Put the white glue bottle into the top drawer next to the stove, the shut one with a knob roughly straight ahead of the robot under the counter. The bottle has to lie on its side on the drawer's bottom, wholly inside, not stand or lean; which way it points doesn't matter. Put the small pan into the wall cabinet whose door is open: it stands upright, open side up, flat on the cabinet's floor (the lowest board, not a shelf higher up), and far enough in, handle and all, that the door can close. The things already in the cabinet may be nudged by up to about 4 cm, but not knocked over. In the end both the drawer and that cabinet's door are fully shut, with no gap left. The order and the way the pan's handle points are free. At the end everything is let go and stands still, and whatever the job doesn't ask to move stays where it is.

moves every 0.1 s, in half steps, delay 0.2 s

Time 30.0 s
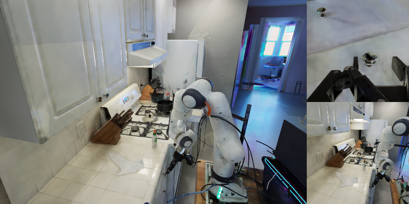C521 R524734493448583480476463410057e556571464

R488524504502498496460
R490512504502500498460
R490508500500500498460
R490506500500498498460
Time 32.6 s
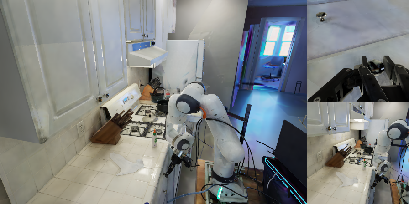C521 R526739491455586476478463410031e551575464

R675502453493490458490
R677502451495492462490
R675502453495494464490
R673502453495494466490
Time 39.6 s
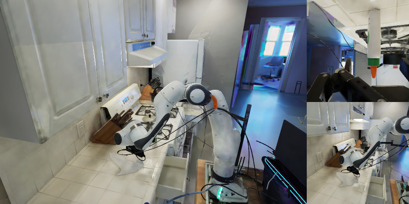C521 R495675520551545573417503556078e556573469

R496498502
hold
hold
hold
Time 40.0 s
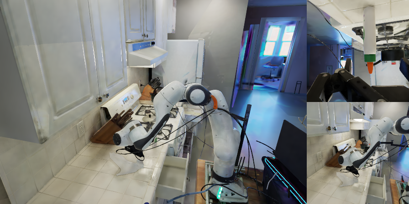C521 R493674520550544575417500556078e555573468

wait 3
R510520512
R518538526
R531558541
R539574553
R541574557
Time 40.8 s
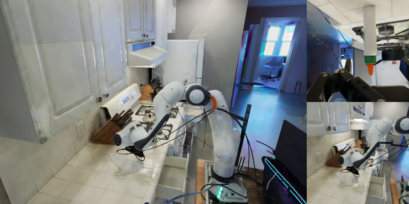C521 R495676523551542575417500556078e554574469

R543568555
R537554547
R533544541
R522530526
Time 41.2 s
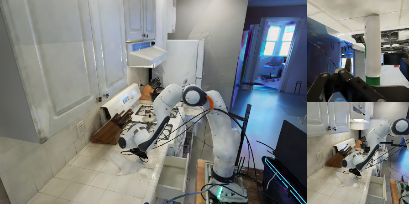C521 R501686532552542575418501557078e553576473

R514518512496498504500
R506512502496498504460
R502508498496498504460
R502508498496498504460
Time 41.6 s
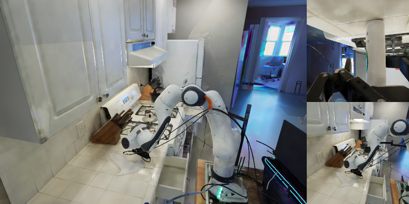C521 R503689535552542575418501557076e553576475

R502508498496498504460
R504506498496498502460
R506504498498498502460
R506500500498498502462
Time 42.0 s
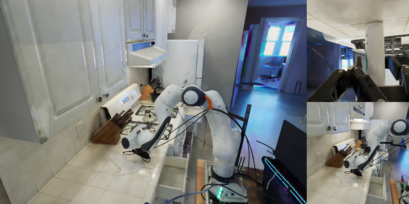C521 R503690535551543574417500556038e553576475

R504496500500498502472
R504496500500500500472
R504496498500500500473
R502496498
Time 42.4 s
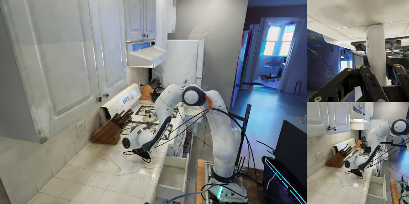C521 R503690535550544574417500556027e554576475

R500496498
R498496500
R498496500
R498496500
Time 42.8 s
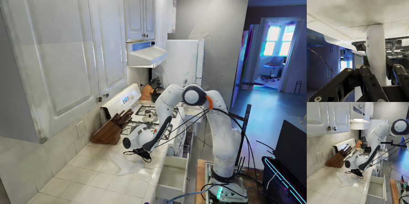C521 R504690535550544575417500556027e554575475

R498496500
R498496500
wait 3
R498474496
R496450492
R500422478486490502490
R507404464472480504490
R521420454456466509490
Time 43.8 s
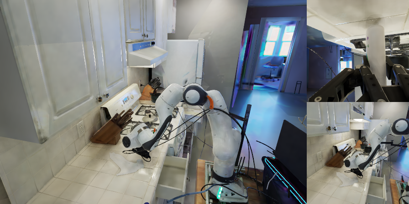C521 R502686535549545575417499555027e559572472

R537442449446458513490
R551466449442452515490
R559482449442450515490
R557488453446452515490
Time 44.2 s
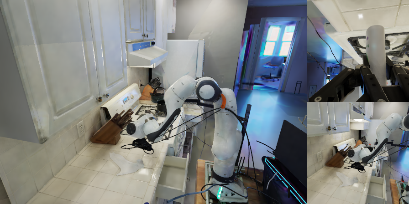C521 R502678528532566568408504539027e574562462

R551490455450454515490
R541490457454458515490
R533492459456460515490
R527492462458462515490
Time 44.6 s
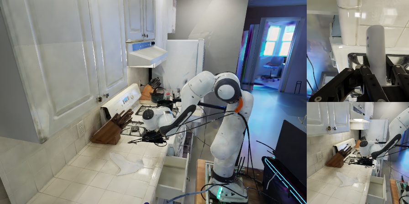C521 R509677521513585552402505517027e592556450

R523494460458462515490
R519494460458462515490
R517494458458462517490
R515494458458460517490
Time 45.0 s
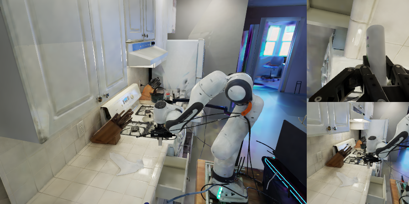C521 R513677516500595533400500500027e603556445

R515496458456460517490
R517498454454458519490
R521500452452458517490
R527506444448456517490
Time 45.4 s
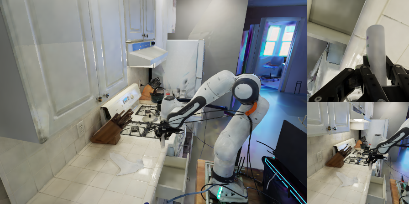C521 R516677511488599510402490483027e611556447

R531512437446454517490
R541534427444454519490
R547552421446456519490
R555586419454464515490
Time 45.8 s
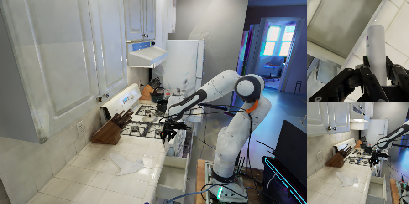C521 R522680503481596481409475467027e616557452

R561614421464470511490
R561628427474478506490
R559632437484484502490
R545610459492488500490
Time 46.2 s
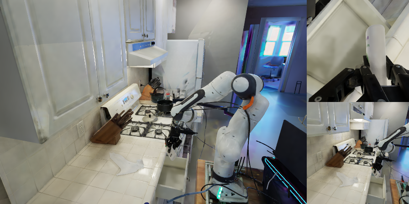C521 R532693489478588458417460460027e614557458

R536590475496490500490
R520556496498494500490
R508534510
R500518516
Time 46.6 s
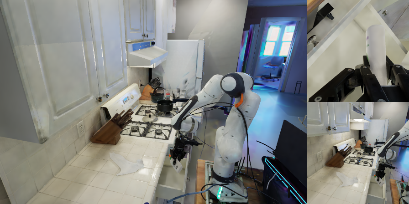C521 R538706481479585452420457458027e605557462

R494510518
R492506518
R492506518
R494506518
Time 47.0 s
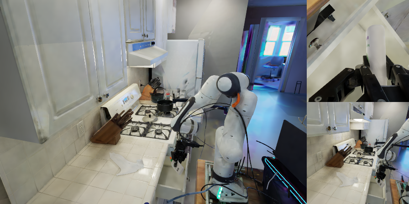C521 R539708481479585452420457458027e602557463

R496504514
R498504508
hold
hold
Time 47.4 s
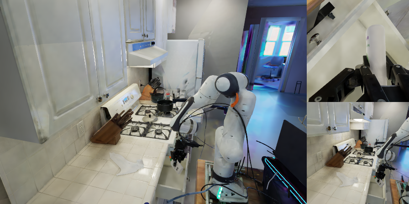C521 R538709483479586452420457458027e600557464

hold
hold
hold
hold
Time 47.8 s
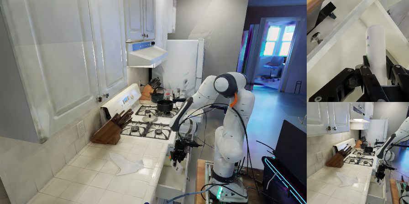C521 R538709483480586453420457457027e599557464

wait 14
R504500498
hold
hold
hold
hold
hold
hold
R498524498
R494546496
R492578494
R494604498504496492490
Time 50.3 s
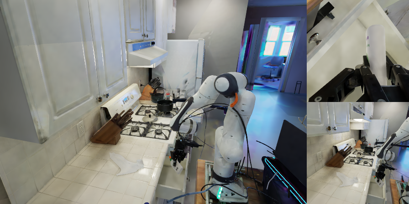C521 R537709482476584451421454460027e596557464

R496624506506494488490
R494634512508492486490
R492632512508490488490
R492628510506490488490
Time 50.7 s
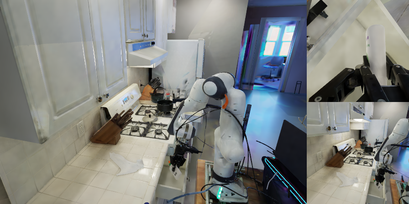C521 R536720479474583451420453462027e579561465

R494614510504492490490
R496600512502494492490
R498584514502494494490
R500572512502496496490
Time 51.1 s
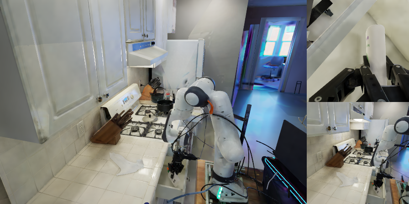C521 R534734479478585452420456459027e559570465

R500554510
R500540508
R502530506502498498527
R502524506502498498527
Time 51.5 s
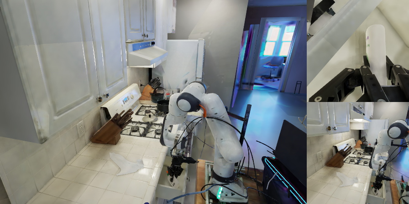C521 R534740480479585452420457459027e551575467

R502520504502498498527
R502520504502498498519
R504520504502498498511
R504518504
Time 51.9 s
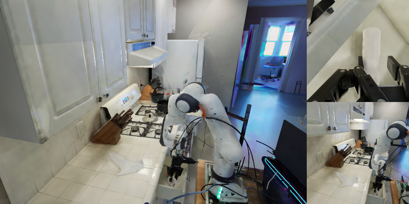C521 R534741480478585452420456459052e549577467

R504512502
R502506502
hold
R498496500
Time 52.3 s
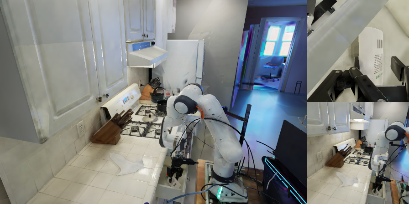C521 R534743480480586452420458458054e548579467

R498494500
R498494500
R500494500
R500494500
R500494500
R500494500
R500494500
R500494500
R500496500
hold
